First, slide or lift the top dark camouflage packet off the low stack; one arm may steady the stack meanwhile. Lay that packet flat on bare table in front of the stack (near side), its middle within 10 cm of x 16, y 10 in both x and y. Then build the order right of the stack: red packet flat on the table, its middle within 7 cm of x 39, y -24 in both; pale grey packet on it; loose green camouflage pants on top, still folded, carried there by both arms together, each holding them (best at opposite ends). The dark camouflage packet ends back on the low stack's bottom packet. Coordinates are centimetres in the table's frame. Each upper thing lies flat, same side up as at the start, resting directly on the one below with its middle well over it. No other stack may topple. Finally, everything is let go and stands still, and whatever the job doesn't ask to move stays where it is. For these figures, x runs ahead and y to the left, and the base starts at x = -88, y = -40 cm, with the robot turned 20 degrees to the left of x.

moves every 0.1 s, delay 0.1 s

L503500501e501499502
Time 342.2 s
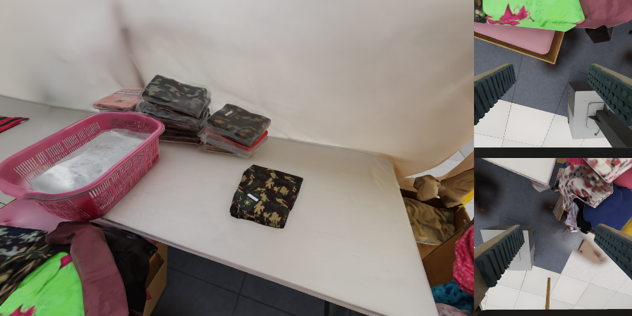C536 R628562259500600510600500502076e669528236 L391621280504599513600496498076e357589245

L510498505e504496507
L519495510500500499500e508493513
L528493514501499498500e512489518
L536491516e516484523
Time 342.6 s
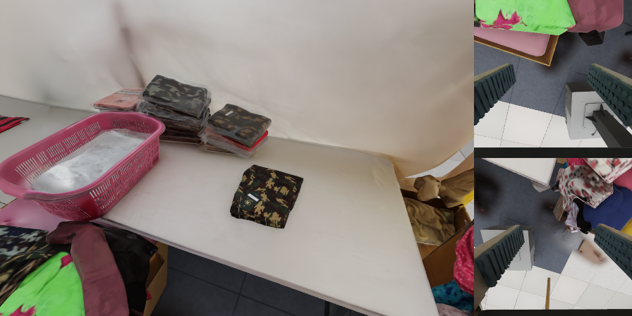C536 R628562260500600510600500503076e669528236 L399619284506599513600494499076e360586250

L542488516500498499500e520479527
L547486517501497499500e524474530
L549485516501496501500e527469530
L549484515501494502500e530463530
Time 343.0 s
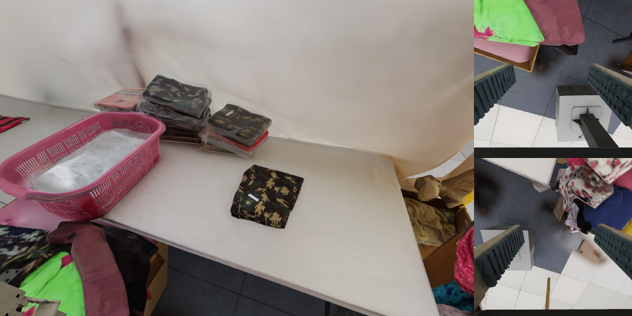C536 R628562260500600510600500503076e669528236 L419614291506599514600494504076e370575261

L548483514503492503500e532459527
L544484514504490504500e534455523
L540485514505488505500e535453518
L535484515506485506500e537451513
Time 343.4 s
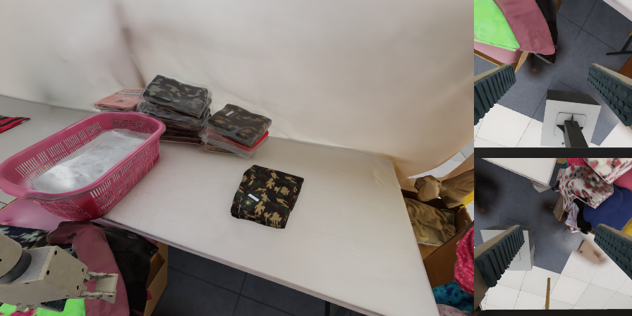C536 R628562260500600510600500503076e669528236 L439607297498598519598498519076e385556271

L529484517508483505500e537451508
L525484520511482505500e536452502
L520483523513481504500e536454498
L514481525514481502500e532459493
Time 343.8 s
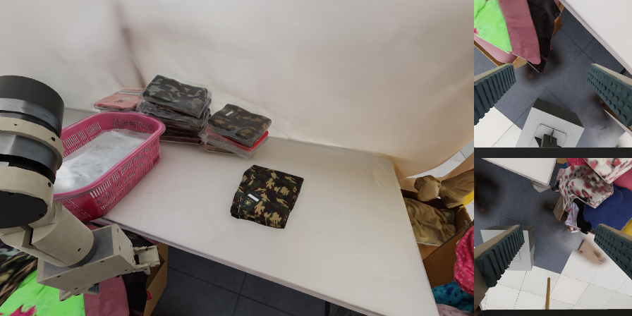C536 R628562260500600510600500503076e669528236 L451601305485594532589499546076e401536273

L511479526515481501500e531463490
L508478526516482501500e530467488
L506478525516484500500e526472487
L504479523514486498500e521477488
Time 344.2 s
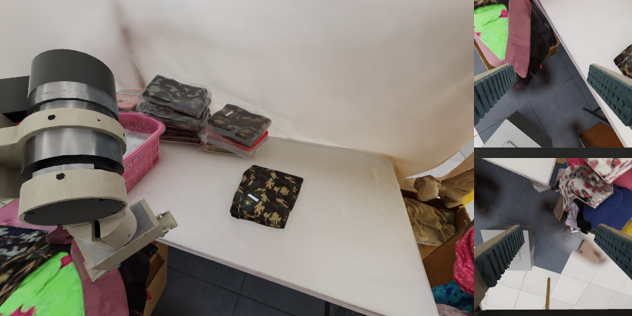C536 R628562260500600510600500503076e669528236 L455592316474584547573486567076e413522269

L503481520512489498500e516482490
L502485514509493499500e512488492
L500491508505496499500e506494496
L499497503e502498499
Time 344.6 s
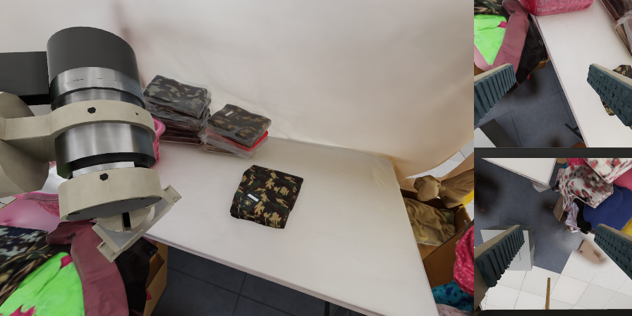C536 R628562260500600510600500503076e669528236 L456586322470579554564475572076e418516265

hold
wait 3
R499500500e500500500
R496501501500502501500e499500501
R493502503499504502500e499500502
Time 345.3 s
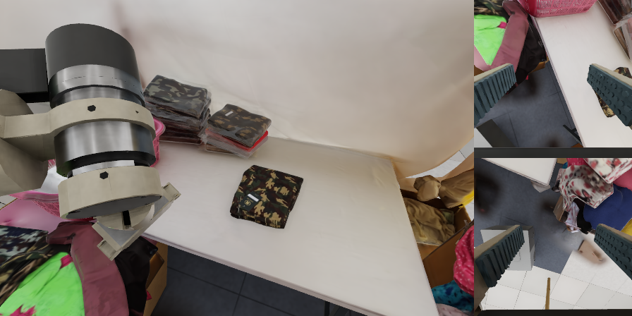C536 R627562260499599510600501501076e668527236 L456585322470578554564475572076e419515265

R489502505499505503500e498499502
R485503506499507504500e498498503
R482504507498508505500e497498504
R479504508498510505500e496498505
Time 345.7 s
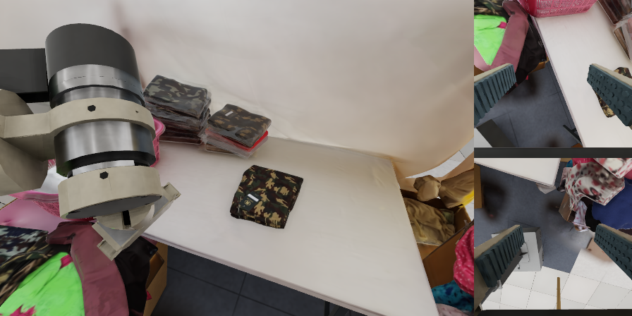C536 R620564262493599508599507491076e667527237 L456585322470578554564475572076e419515265

R476505510497512506500e495497506
R474506512497513507500e495498507
R471506513497515507500e494498507
R468507514496516508500e493497508
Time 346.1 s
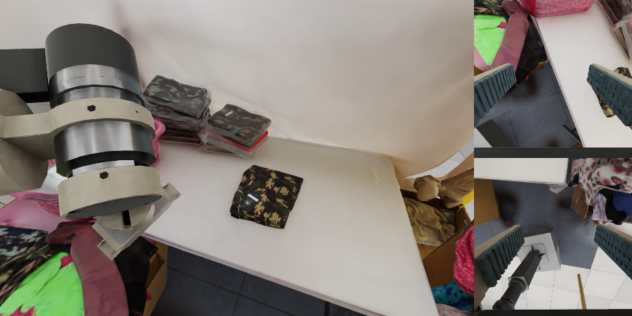C536 R609566268484599507594517470076e665526240 L456585322470578554564475572076e419515265

R467508515495517508500e493497508
R466508517494518508500e492497509
R465509518494520509500e491497510
R463510519494521509500e491498510
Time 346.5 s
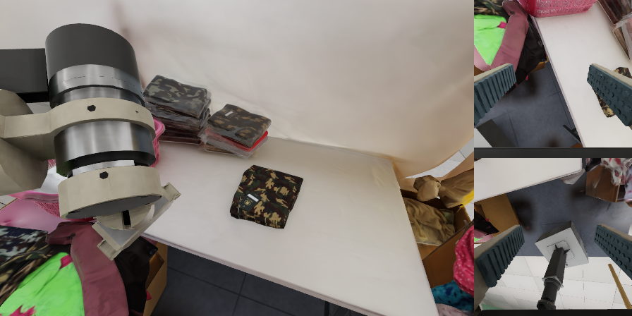C536 R593569275472596505578526443076e662524244 L456585322470578554564475572076e419515265

R462510521493521509500e489497511
R462511522493522509500e489497511
R464513523492523508500e489498511
R464514524491523509500e488498512
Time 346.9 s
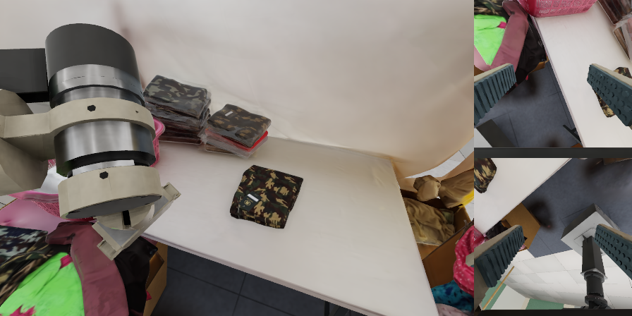C536 R576574285461592506549527417076e657523249 L456585322470578554564475572076e419515265

R464515525491524509500e488499511
R464516526491524509500e487499512
R465516527490524510500e486500512
R466517528490524510500e486500512
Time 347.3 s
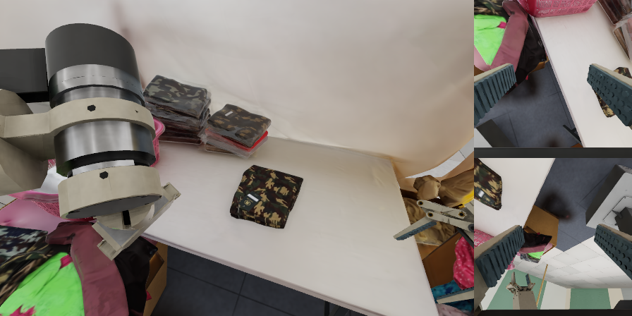C536 R560580297450586511510518402076e652523254 L456585322470578554564475572076e419515265

R469518527490524510500e486501512
R471519526489524510500e486502511
R472520526489523510500e485502512
R472520526490522511500e484502511
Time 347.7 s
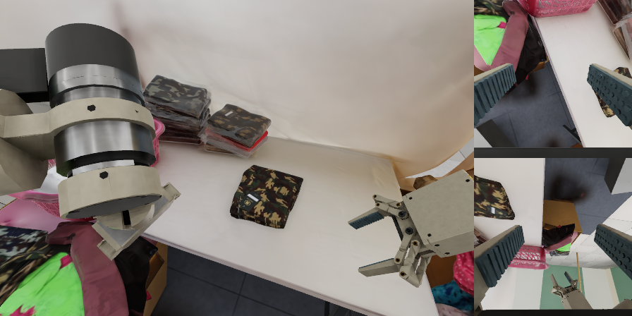C536 R546588310441579518472501404076e645524259 L456585322470578554564475572076e419515265

R474519524490521511500e484503511
R476519523489521511500e484504511
R478519522489520512500e484504510
R480519520489518512500e484504510
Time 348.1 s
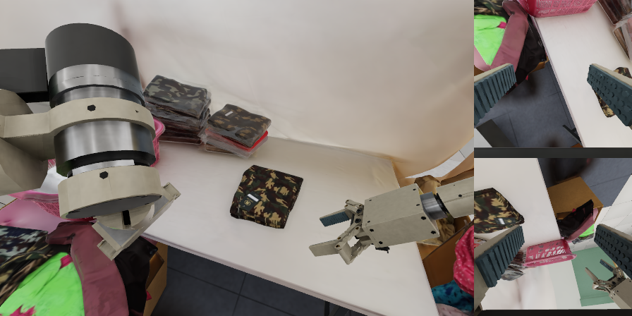C536 R535595321434571527444478420076e638525264 L456585322470578554564475572076e419515265

R482519517489517512500e484505509
R481518515490516513500e484505509
R484517513489515512500e484505508
R485515511489514512500e484506508
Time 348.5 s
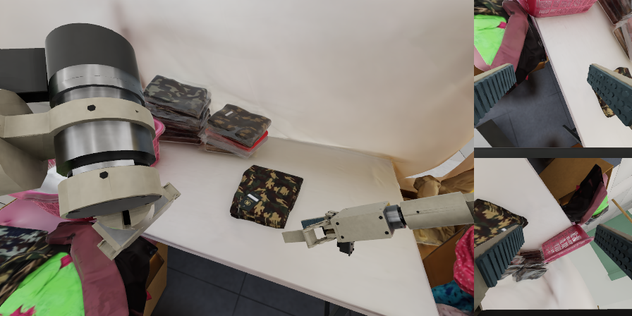C536 R527603328429562533433454442076e631527267 L456585322470578554564475572076e419515265

R485514509490512513500e485506507
R486514506489511513500e484507507
R488512504489510512500e485506506
R488511502490508512500e485505506
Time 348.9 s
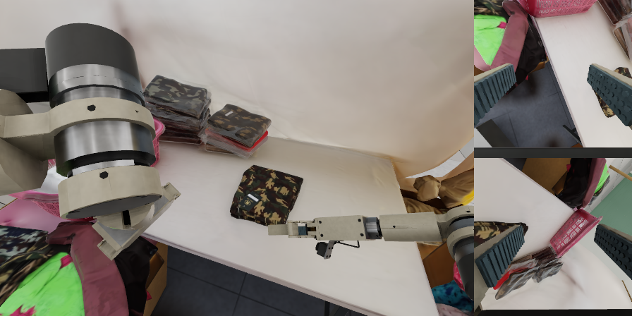C536 R521608331423552537436432463076e625530270 L456585322470578554564475572076e419515265

R489510500490507511500e486506505
R490509498490506511500e487506504
R491508497490505511500e488506504
R492507496490504510500e488506504
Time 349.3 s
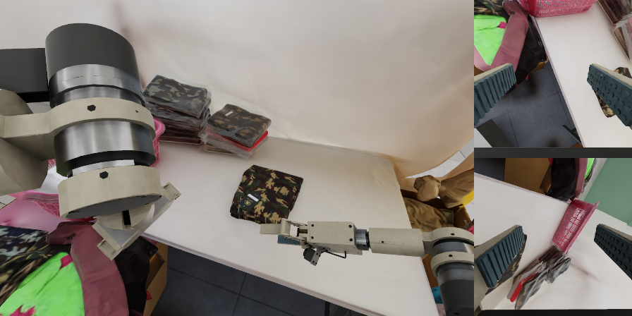C536 R516611331418543538447417481076e619533272 L456585322470578554564475572076e419515265

R493506494490504510500e489506503
R494505494491503509500e490505503
R494504493491502508500e490505502
R494503493492501508500e491505502
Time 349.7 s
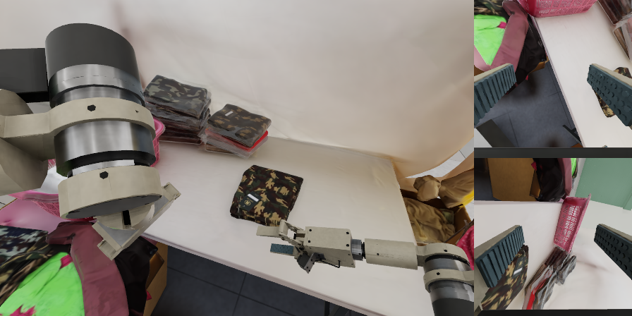C536 R513612328414536536460409496076e615535274 L456585322470578554564475572076e419515265

R495503493493501507500e492505502
R496503494493501506500e493504501
R497502494494500505500e494503501
R498502495495500504500e495503501
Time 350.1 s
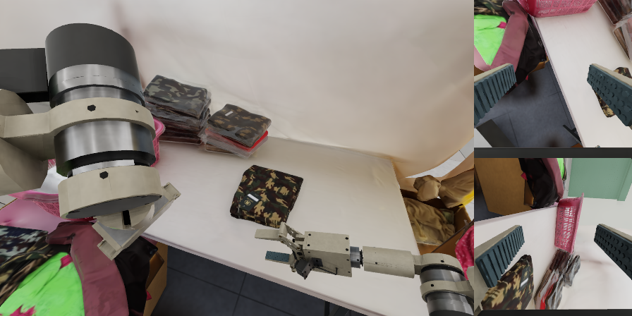C536 R511613326411531533469405506076e612537274 L456585322470578554564475572076e419515265

R498501496496500503500e496502501
R498501497498500502500e497501500
R499500498e499501500
Re500500500
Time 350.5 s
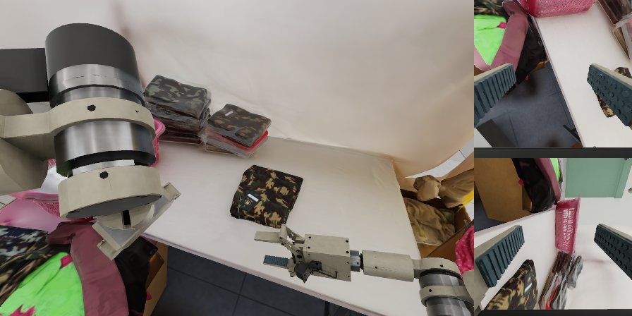C536 R511614324410529532472404509076e610538274 L456585322470578554564475572076e419515265

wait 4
B505502498
B509503497
B514505496
B517506496
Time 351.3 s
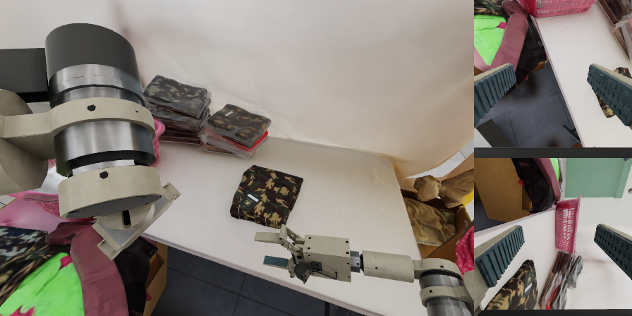C536 R511613324410529532472404509076e610538274 L456585322470578554564475572076e419515266

B519507495
B519507495
B519507495
B519507495
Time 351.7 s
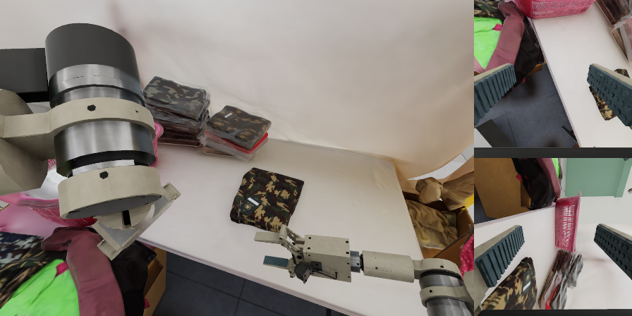C536 R511613324410529532472404509076e610538274 L456585322470578554564475572076e419515265

B519507495
B519508494
B519508494
B519508495
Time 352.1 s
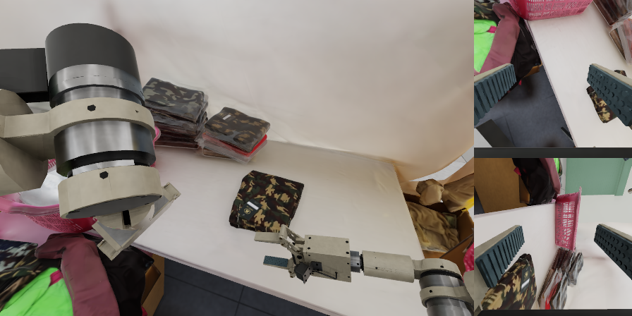C536 R511613324410529532472404509076e610538274 L456585322470578554564475572076e419515265

B519507495
B520507495
B520507495
B520507494
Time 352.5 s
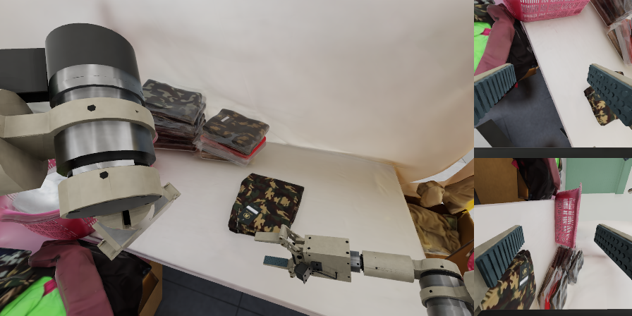C536 R511613324410529532472404509076e610538274 L456585322470578554564475572076e419515265

B519508494
B519508494
B519508495
B519507495
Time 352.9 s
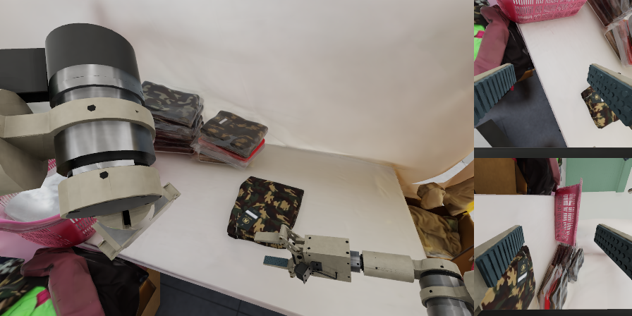C536 R511613324410529532472404509076e610538274 L456585322470578554564475572076e419515265

B519507495
B519507495
B519507494
B519507494
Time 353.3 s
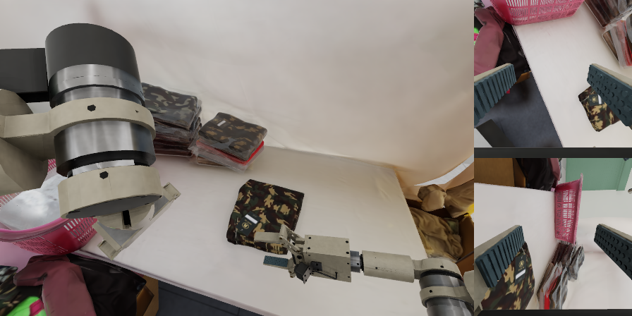C536 R511613324410529532472404509076e610538274 L456585322470578554564475572076e419515265

B519508495
B519508495
B519508495
B519507495
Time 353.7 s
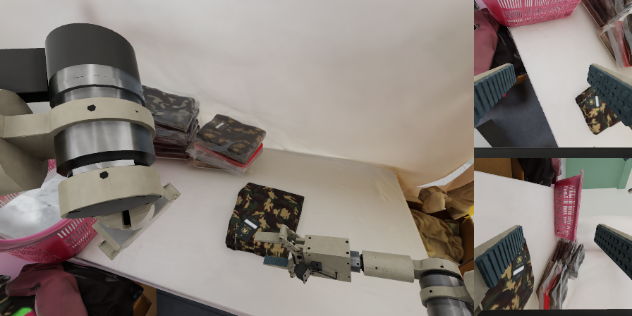C536 R511613324410529532472404509076e610538274 L456585322470578554564475572076e419515265

B519507494
B519507494
B519507494
B519508494
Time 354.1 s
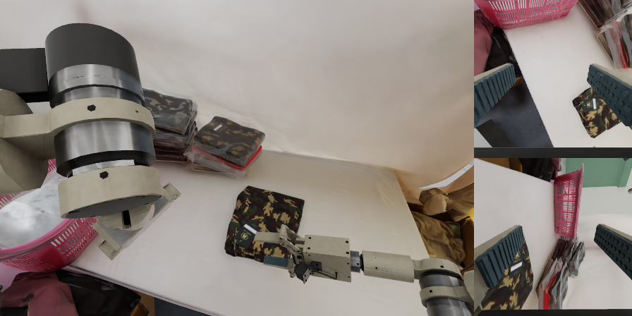C536 R511613324410529532472404509076e610538274 L456585322470578554564475572076e418515265

B520508495
B520508495
B520507495
B519507495
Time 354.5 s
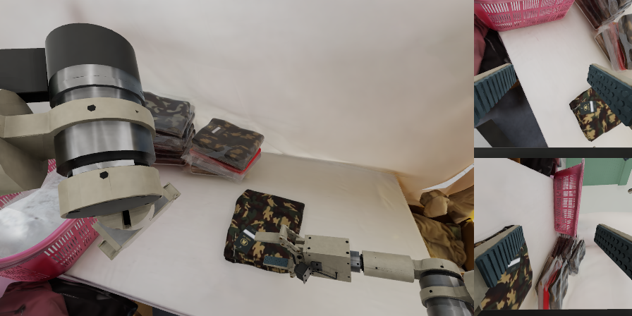C536 R511613324410529532472404509076e610538274 L456585322470578554564475572076e419515265

B519507495
B519507494
B519508494
B519508495
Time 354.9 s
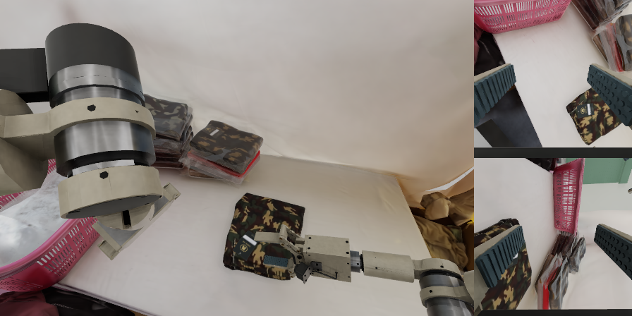C536 R511613324410529532472404509076e610538274 L456585322470578554564475572076e418515265

B519508495
B519508495
B519507495
B519507494
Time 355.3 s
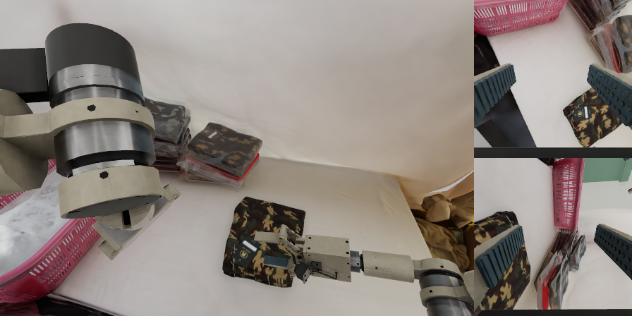C536 R511613324410529532472404509076e610538274 L456585322470578554564475572076e419515265

B519507494
B519507494
B519508495
B519508495
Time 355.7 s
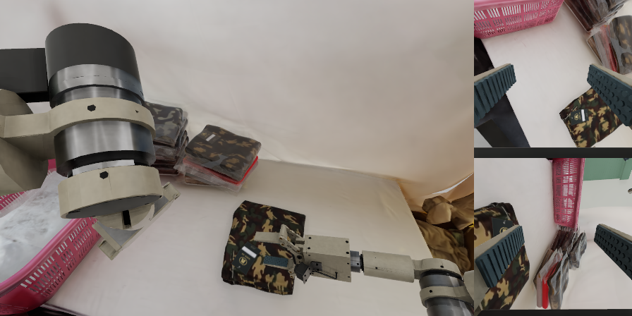C536 R511613324410529532472404509076e610538274 L456585322470578554564475572076e418515265

B519508495
B519507495
B519507495
B519507494
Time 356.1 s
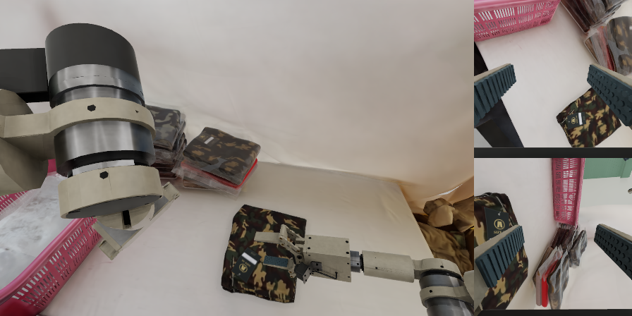C536 R511613324410529532472404509076e610538274 L456585322470578554564475572076e419515265

B519507494
B519508495
B519508495
B519508495
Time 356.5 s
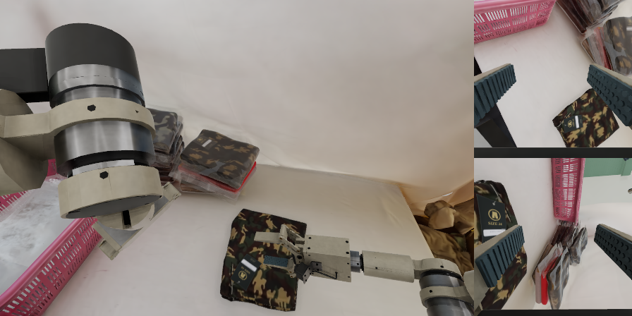C536 R511613324410529532472404509076e610538274 L456585322470578554564475572076e419515265

B519508495
B519507494
B519507494
B519507494
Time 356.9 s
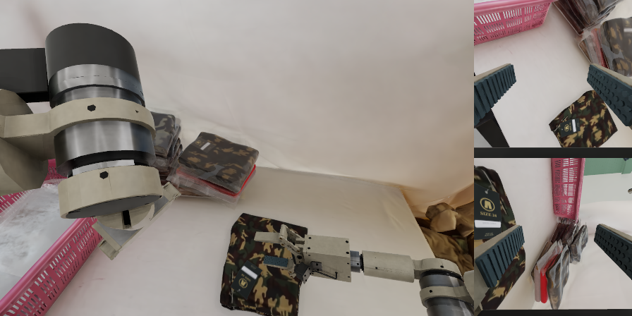C536 R511613324410529532472404509076e610538274 L456585322470578554564475572076e419515265

B519507495
B519508495
B519508495
B519508495
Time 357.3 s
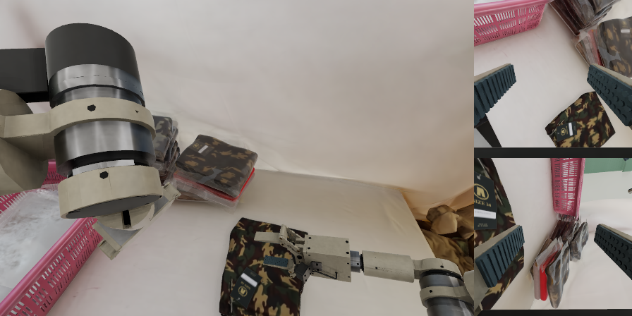C536 R511613324410529532472404509076e610538274 L456585322470578554564475572076e419515265

B519508495
B519507494
B519507494
B519507495
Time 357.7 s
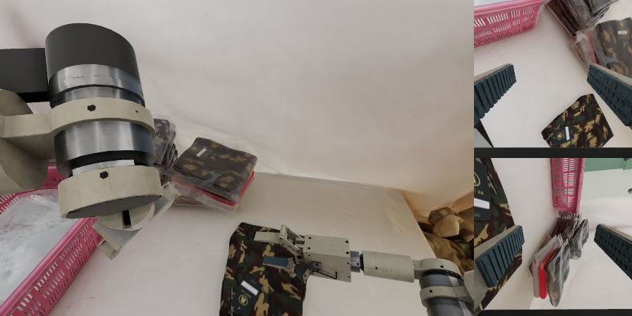C536 R511613324410529532472404509076e610538274 L456585322470578554564475572076e419515265

B519507495
B519508495
B519508495
B519508494
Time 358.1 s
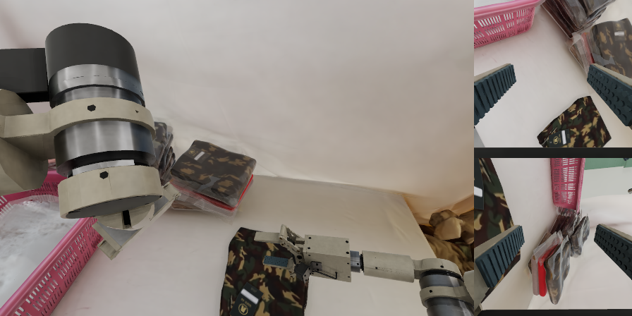C536 R511613324410529532472404509076e610538274 L456585322470578554564475572076e419515265

B519508494
B519507494
B519507495
B519507495
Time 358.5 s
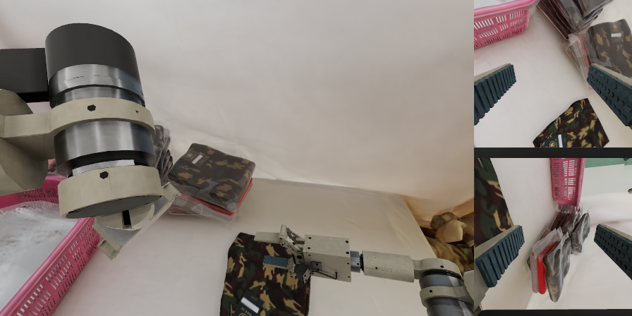C536 R511613324410529532472404509076e610538274 L456585322470578554564475572076e419515265

B519508495
B519508495
B519508494
B519508494
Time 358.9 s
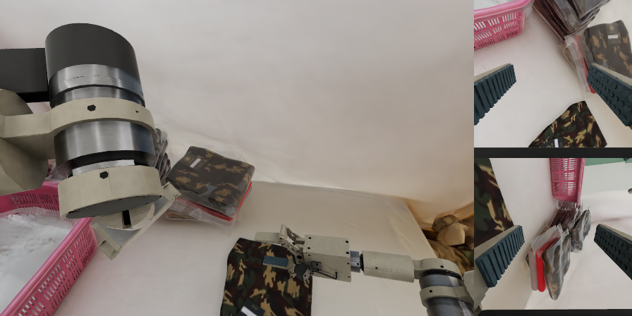C536 R511613324410529532472404509076e610538274 L456585322470578554564475572076e419515265

B519507494
B519507495
B519507495
B519508495
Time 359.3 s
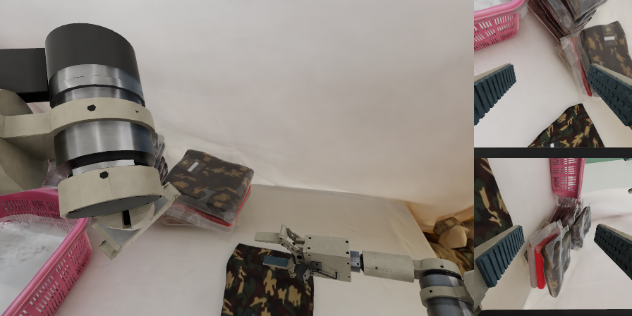C536 R511613324410529532472404509076e610538274 L456585322470578554564475572076e419515265

B519508495
B519508495
B518508494
B518507494
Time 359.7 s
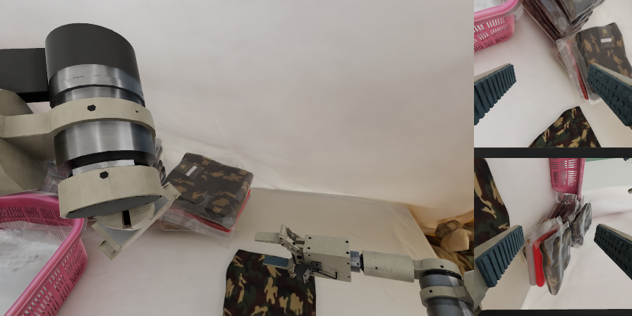C536 R511613324410529532472404509076e610538274 L456585322470578554564475572076e419515265

B518507495
B519507495
B519508495
B519508494
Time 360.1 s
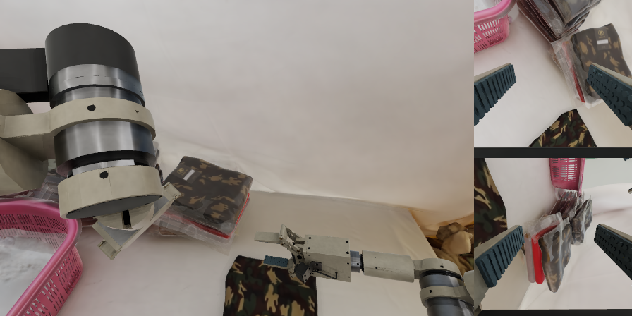C536 R511613324410529532472404509076e610538274 L456585322470578554564475572076e419515265

B519508494
B519508495
B519507495
B519507495
